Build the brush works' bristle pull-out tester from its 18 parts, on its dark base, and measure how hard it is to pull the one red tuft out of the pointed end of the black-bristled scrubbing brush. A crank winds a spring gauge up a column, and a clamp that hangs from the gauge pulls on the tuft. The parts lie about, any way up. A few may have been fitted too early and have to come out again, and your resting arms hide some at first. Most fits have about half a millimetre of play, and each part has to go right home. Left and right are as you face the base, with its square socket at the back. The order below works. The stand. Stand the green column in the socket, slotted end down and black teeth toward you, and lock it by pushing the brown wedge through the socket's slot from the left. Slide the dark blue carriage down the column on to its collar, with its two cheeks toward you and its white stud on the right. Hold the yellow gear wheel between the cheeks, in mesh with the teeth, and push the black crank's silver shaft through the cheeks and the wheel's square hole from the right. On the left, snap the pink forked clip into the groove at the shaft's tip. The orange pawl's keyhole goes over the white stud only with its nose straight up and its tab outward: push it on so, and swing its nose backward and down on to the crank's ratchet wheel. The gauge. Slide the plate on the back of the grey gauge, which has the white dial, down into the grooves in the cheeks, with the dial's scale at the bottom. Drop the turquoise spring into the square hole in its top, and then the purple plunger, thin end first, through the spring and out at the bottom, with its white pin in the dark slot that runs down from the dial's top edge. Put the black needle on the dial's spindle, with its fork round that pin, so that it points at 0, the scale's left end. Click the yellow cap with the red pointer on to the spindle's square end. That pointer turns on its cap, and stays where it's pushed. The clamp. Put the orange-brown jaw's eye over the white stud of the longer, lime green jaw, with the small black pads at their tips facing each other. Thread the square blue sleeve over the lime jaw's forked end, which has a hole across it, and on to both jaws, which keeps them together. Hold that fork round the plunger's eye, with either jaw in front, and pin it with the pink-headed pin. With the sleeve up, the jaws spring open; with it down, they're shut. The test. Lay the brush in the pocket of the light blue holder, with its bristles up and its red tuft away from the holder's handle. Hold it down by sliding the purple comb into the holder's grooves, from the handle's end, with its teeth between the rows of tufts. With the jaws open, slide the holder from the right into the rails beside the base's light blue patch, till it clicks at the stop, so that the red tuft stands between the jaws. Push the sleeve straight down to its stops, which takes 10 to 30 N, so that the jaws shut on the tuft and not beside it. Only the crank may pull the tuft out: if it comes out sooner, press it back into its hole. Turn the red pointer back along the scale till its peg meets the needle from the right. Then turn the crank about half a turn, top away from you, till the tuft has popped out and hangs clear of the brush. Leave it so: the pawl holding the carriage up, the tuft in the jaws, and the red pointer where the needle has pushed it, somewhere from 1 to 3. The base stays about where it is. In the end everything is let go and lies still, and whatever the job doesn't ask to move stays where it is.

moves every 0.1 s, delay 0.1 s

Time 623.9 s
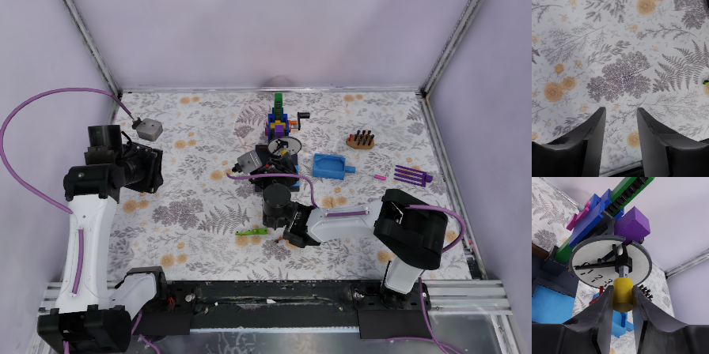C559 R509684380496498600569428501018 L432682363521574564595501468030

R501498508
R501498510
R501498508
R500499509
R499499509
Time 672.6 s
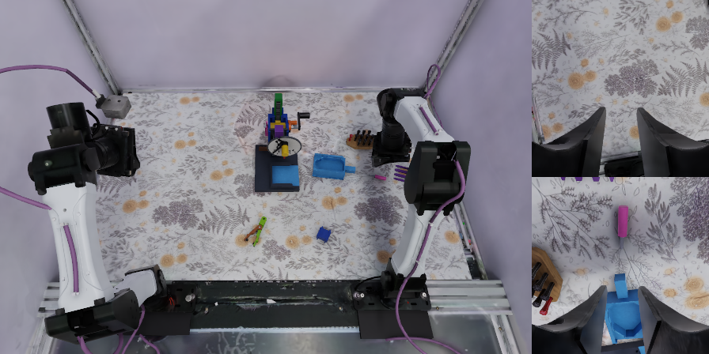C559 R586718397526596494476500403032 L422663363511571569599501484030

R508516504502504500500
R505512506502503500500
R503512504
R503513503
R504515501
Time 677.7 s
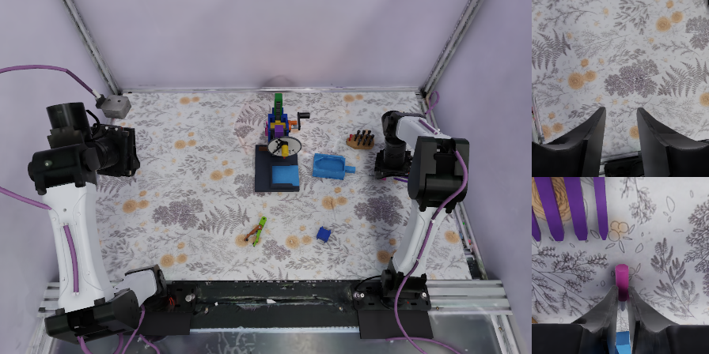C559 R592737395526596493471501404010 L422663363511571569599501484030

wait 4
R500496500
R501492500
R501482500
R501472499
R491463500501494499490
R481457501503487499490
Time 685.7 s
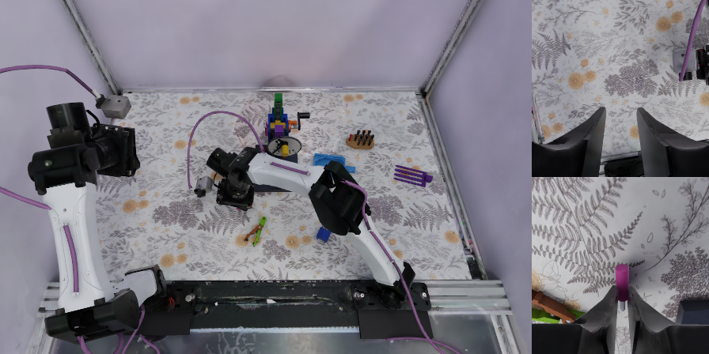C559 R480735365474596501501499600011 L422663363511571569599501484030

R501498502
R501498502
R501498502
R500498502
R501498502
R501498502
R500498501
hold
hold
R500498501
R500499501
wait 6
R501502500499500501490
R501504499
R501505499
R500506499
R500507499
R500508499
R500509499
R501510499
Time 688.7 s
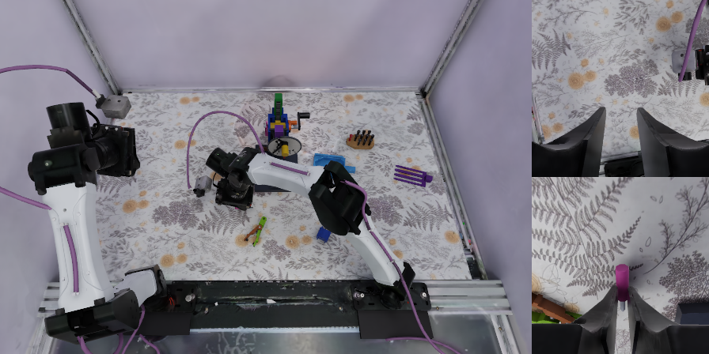C559 R479735366473596502501499600011 L422663363511571569599501484030

R502509498
R502507498
R500504499
hold
R500500500
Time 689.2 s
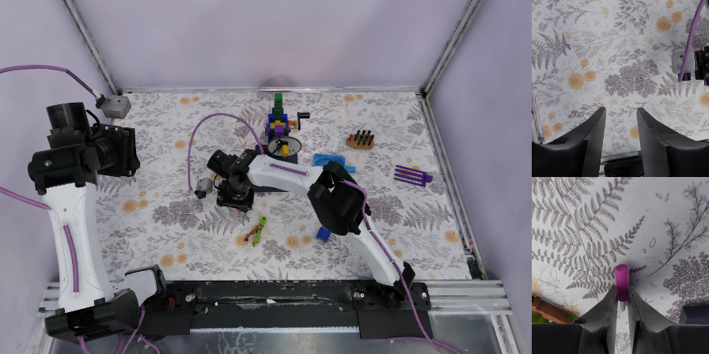C559 R480737365473596501501499600011 L422663363511571569599501484030

hold
R500499500
R500498500
R500497500
R500497500
R500497500500500500524 L498500488500501500528
R500497500500500500524 L496501476499502500528
R500497500500500500521 L503505464499510500520
R500497500 L513510457498518498500
R502492500 L525516468498526497500
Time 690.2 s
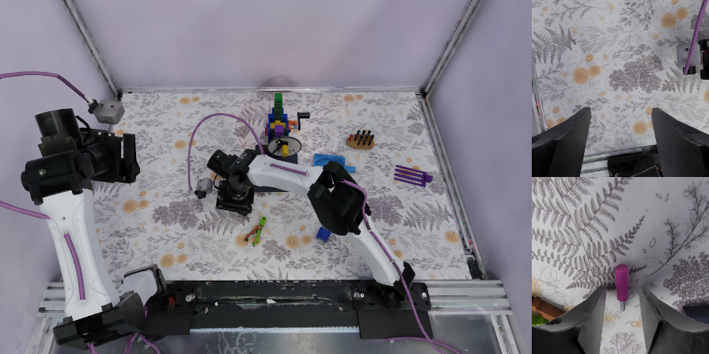C559 R480737365473596501501499600033 L420662358510571570599503483058

R503488499 L530518482498530495500
R505478499 L533519498499532494500
R508469499 L533517507500532493500
R513455500500501501500 L533516513502530492500
R515441503502502503500 L533514516503529492500
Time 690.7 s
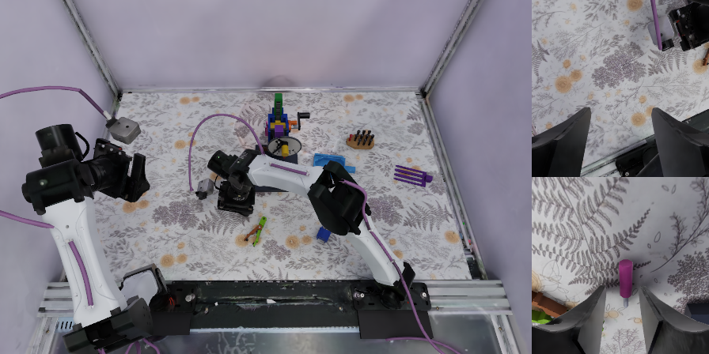C559 R482737364476597500501501600033 L428667354532570564589500455058

R512440505503502504500 L527511514503523493500
R515439505503503505500 L526507516505521493500
R519444502502504504500 L526506516506520493500
R526448500501505502500 L528508517505521493500
R531448499501506502500 L529511518504521493500
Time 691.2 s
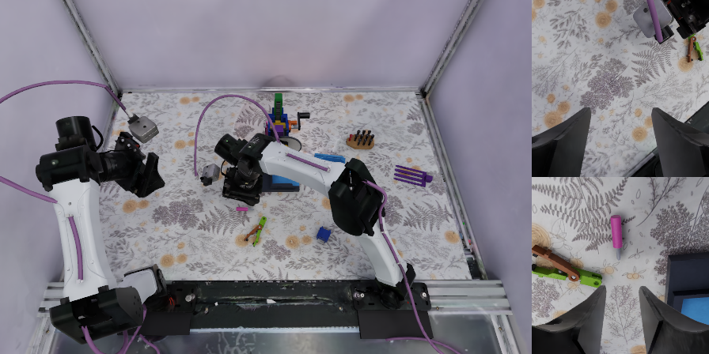C559 R487721366472596503505499600033 L436672360551567554575496434058

R534449497501507503500 L531511518504521492500
R535451496501508503500 L531511518505521492500
R538456492500509502500 L533512517505520491500
R539460491499509502500 L535513517505520491500
R540465489499509501500 L536513516504520491500
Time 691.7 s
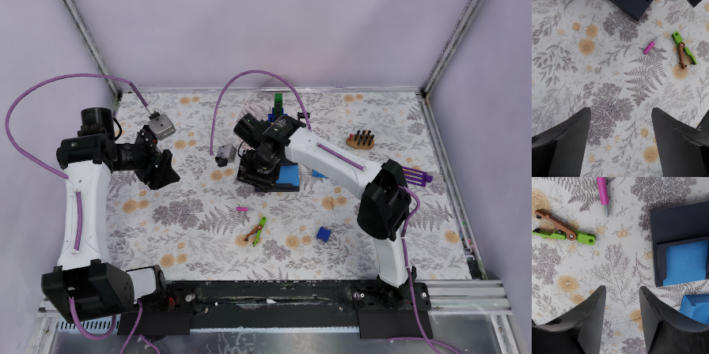C559 R497703368468594509514496599033 L445677368566562543558495419058

R542466488499510501500 L538514515504520491500
R542467487500511502500 L540515515504520490500
R543468486500511502500 L541517513504520490500
R544470485500512503500 L543517511504520490500
R544472485500512503500 L544519509504520490500
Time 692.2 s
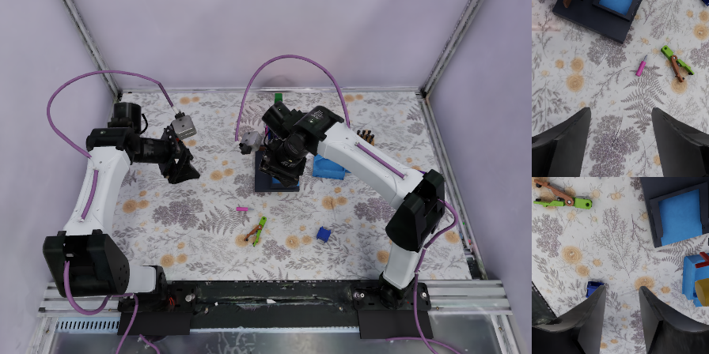C559 R511691366465593514525495597033 L458684374578556529538495408058

R544475484500513503500 L545519507503519490500
R543478482500513503500 L546520504503519489500
R543481481500514503500 L546520503503518489500
R543483480500515504500 L547521500502518489500
R531489485499511502500 L535513499502514491500
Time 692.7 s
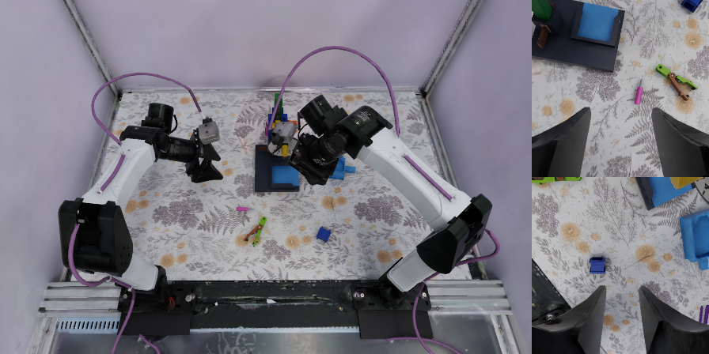C559 R527682362463590523540493591033 L473693378586549513517496402058

R529491486500512503500 L534514496501514491500
R529494486500512503500 L535515493501514491500
R535496484500515504500 L542521490500516491500
R527494488501512504500 L534518489499513493500
R523494490502512504500 L533517487499513493500
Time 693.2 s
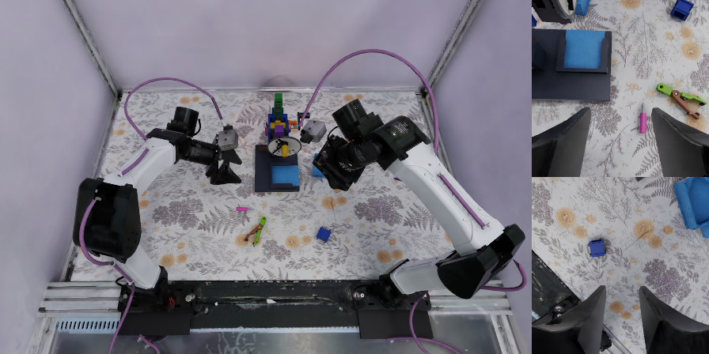C559 R540678358463588531554493584033 L486701379590544501501498400058

R521498492501513504500 L533516486499513492500
R525503493501516504500 L539521484498515491500
R518501496501512504500 L532519483497512493500
R516499500503512505500 L531519481497511493500
R515499504504513505500 L531516480497511493500
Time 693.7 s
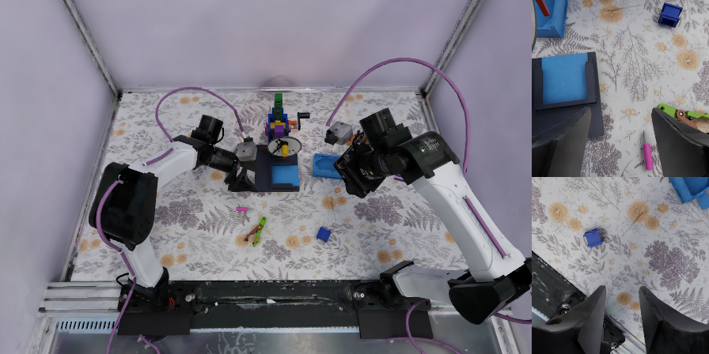C559 R549677354465586538566494575033 L498709376591540489487500401058

R518502505504516506500 L537519478497513492500
R512500505504512505500 L529517479495511494500
R512498508505512505500 L527519476495511495500
R513499512506513506500 L527517475496511494500
R517503514506515506500 L532521472496512494500
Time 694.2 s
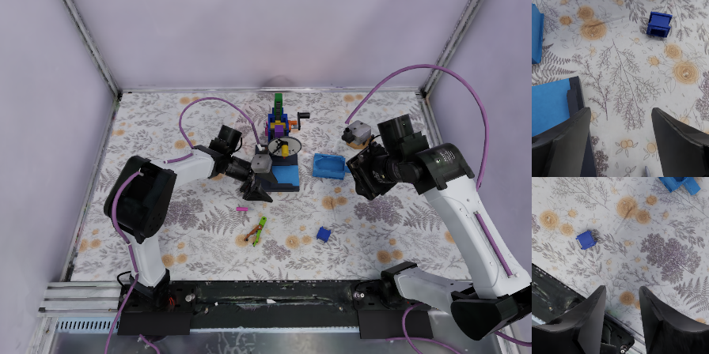C559 R555678355467583546577495564033 L509715372591536479476503403058

R512501511505512505500 L526518473495510495500
R513499513506511506500 L525517472495510496500
R516499517507512506500 L525515472495510495500
R521501519506514506500 L527517471495510495500
R516500516506510505500 L522517471495509497500
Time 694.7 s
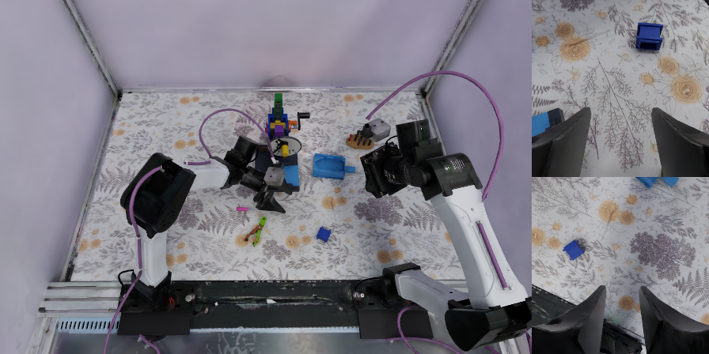C559 R563680358472579554587497549033 L519722365590532470467504406058

R514497515506507504500 L519514472495508497500
R514498513506505504500 L516508477496506497500
R516497512505504503500 L515507479496506497500
R514498511505503502500 L512509479495505499500
R511497509505501501500 L510508480495505499500
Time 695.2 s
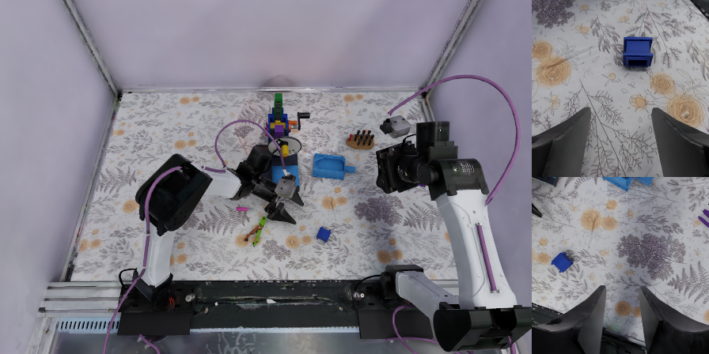C559 R571681362476576560593500538033 L527727359588529463460505408058

R506498508504499501500 L506507483495504500500
R506497506504498500500 L504506485495503500500
R506497506504498500500 L504507485495503500500
R507497505504498500500 L505507484495503501500
R508497505504499500500 L506508483495503501500
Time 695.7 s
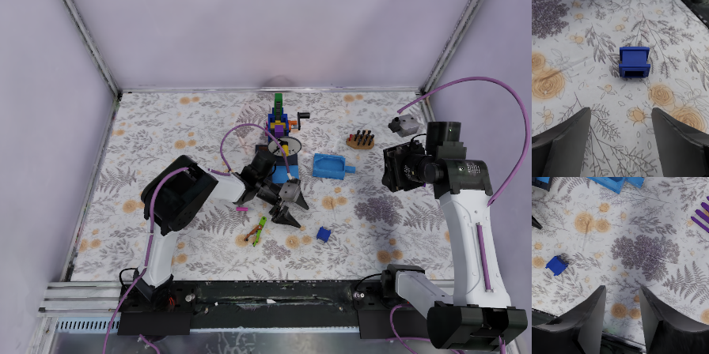C559 R574681363476575561593501536033 L530727357588527462459505409058

R506498505503498500500 L505508484495503501500
R503498505503498499500 L503507487495502501500
R501498504503497499500 L500507489495502502500
R500498504502498499500 L499507490496501502500
R500498504502498500500 L498507490496502502500
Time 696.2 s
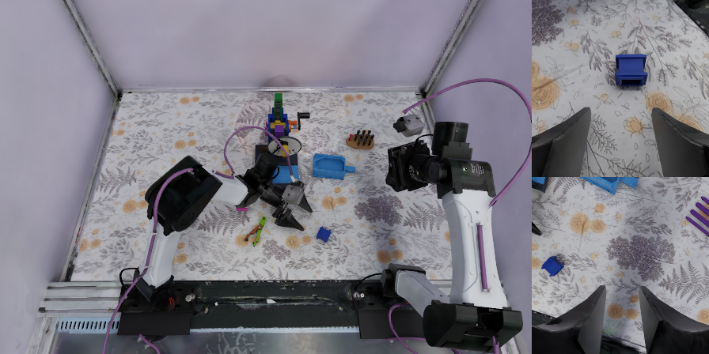C559 R576681363476574562593501536033 L532728355588526460458505410058

R500498504 L498507490496502502500
R500498504 L498507490496502502500
R500498504 L498506491496502502500
R500499504 L498505492497501502500
R500499503 L499501496
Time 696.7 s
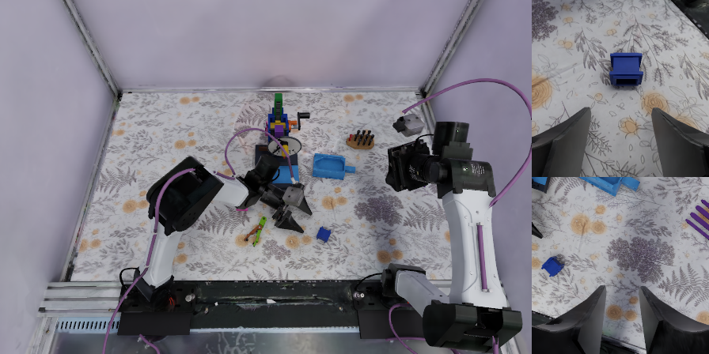C559 R576681363475574563593500537033 L532729353587527459457503410058

R501500502 L499500497
hold
hold
hold
hold
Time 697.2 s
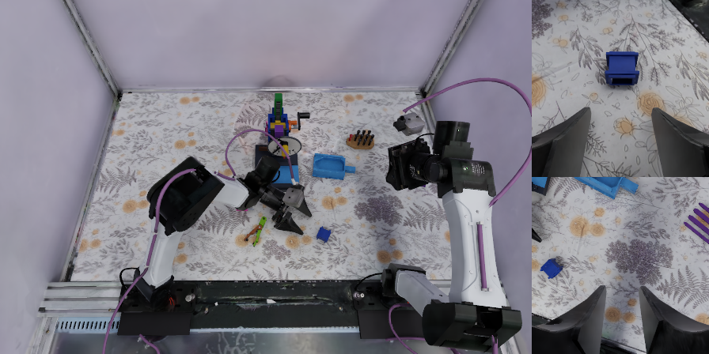C559 R576680364475573563593500537033 L531730352587527459457501410058

L508501495
L514504492
L519505490500501500500
L517506495
L516505501502498500500
L516501507504496499500
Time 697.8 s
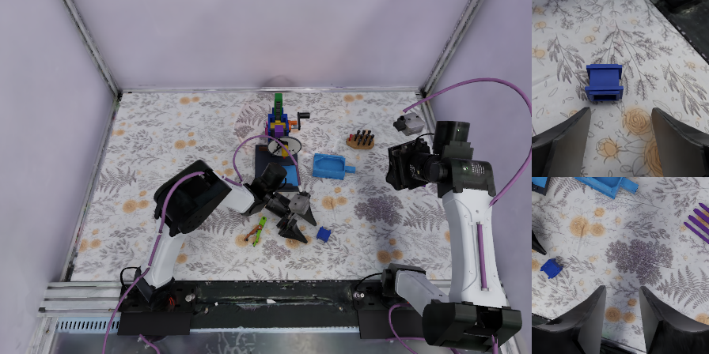C559 R576680364475573563593500537033 L535732346585526454453496412058

L517499509505496498500
L518498509505496498500
L518498510505496497500
L517498510505496497500
L516498510505496497500
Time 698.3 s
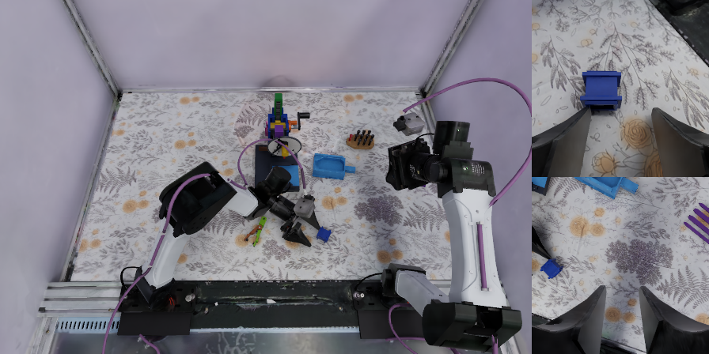C559 R576680364475573563593500537033 L538734344584527454453495412058

L515497511505496497500
L513496512505497497500
L511496512505497497500
L510496513505497498500
L509496512505497498500
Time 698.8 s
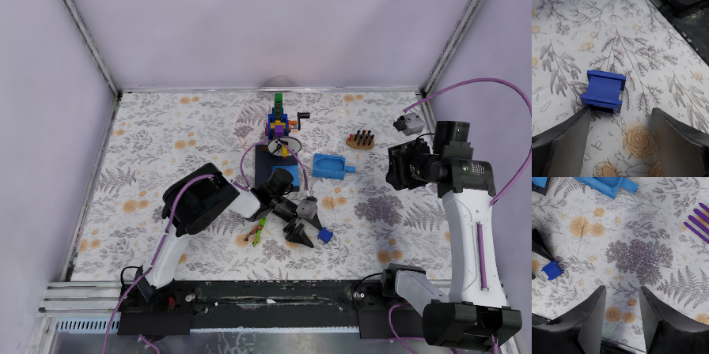C559 R576680364475573563593500537033 L539734344585527454453496412058

L509496512505497498500
L507497510504497498500
L504499506503498499500
L502500504
L502500502
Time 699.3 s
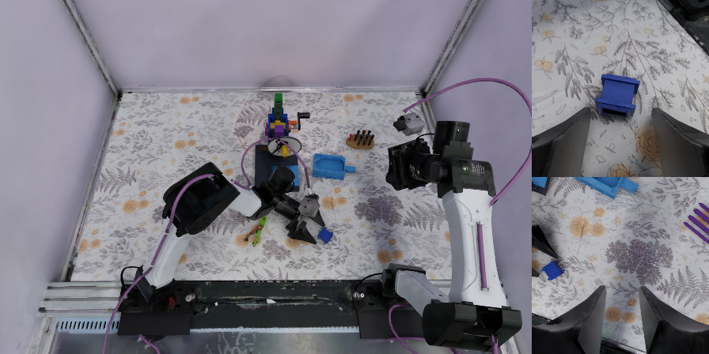C559 R576680364475573563593500537033 L541733347586527457455499410058

L501499501
hold
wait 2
L502499497501502499500
L503499494501503499500
L503499494500503499500
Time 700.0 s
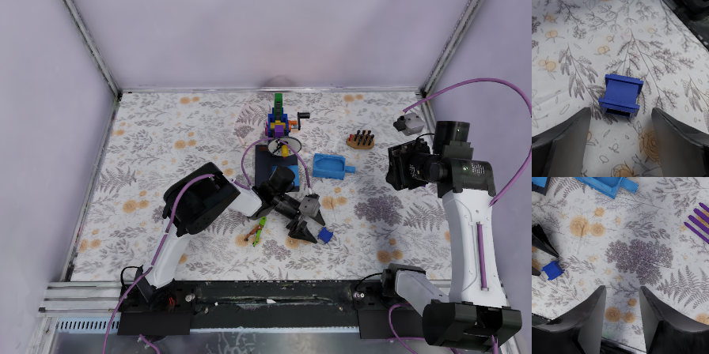C559 R576680364475573563593500537033 L542733347586527458456500410058

L502500495
L500500496
L499500497
L499499497
L499499497
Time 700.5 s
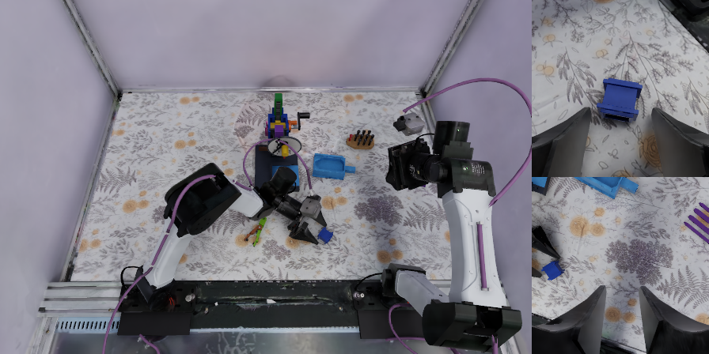C559 R576680364475573563593500537033 L542733346586527457455501411058

L500499498
L500499498
L500499498
L499500498
L499501498
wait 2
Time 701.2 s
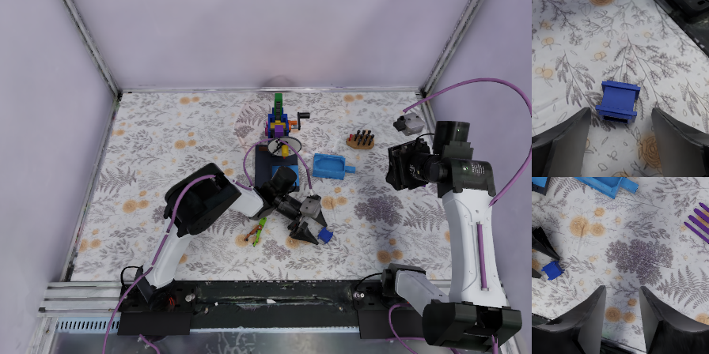C559 R576680364475573563593500537033 L542733346586526456454501411058

hold
L499501500500500501468
L499501500500500501468
L499500500500500501477
L500500500500500501492
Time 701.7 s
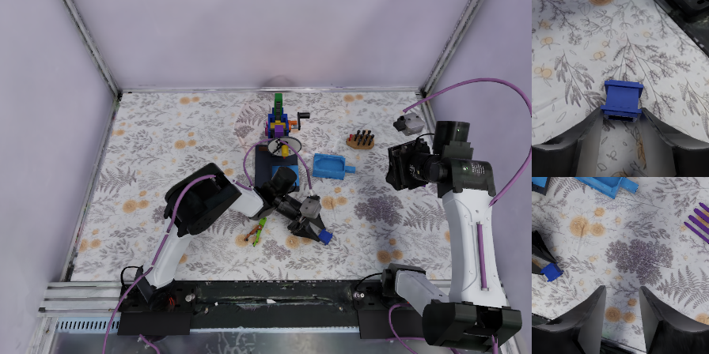C559 R576680364475573563593500537033 L542733346585526455453501412035

L500500500500500501492
L500500500500500501492
hold
hold
hold
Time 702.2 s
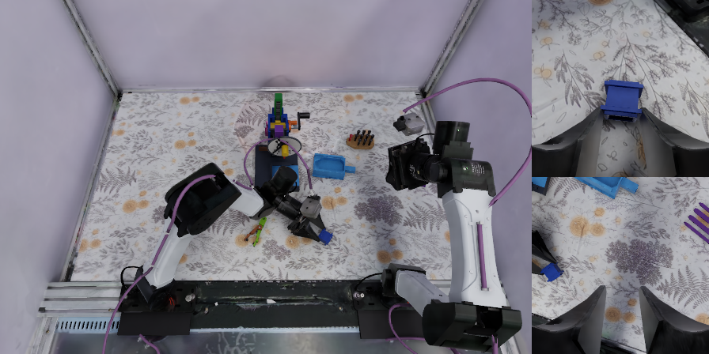C559 R576680364475573563593500537033 L542733346585527455453501412035

hold
L500496500
L500492500
L500482500
L500472500
L500473500
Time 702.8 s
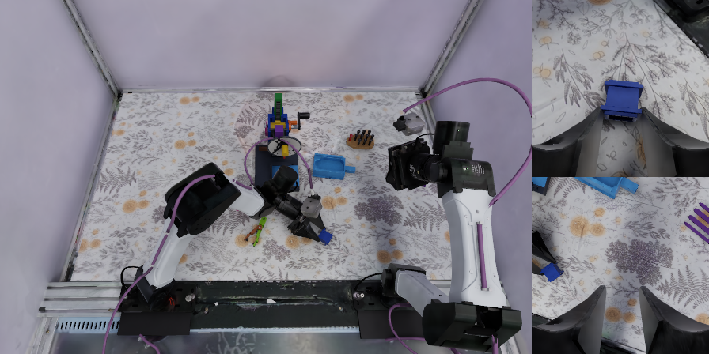C559 R576680364475573563593500537033 L542733345585528454453499412035

L502474502502500497490
L504479504503500496490
L504483504503500496490
L504483504503500495490
L504483505504500495490
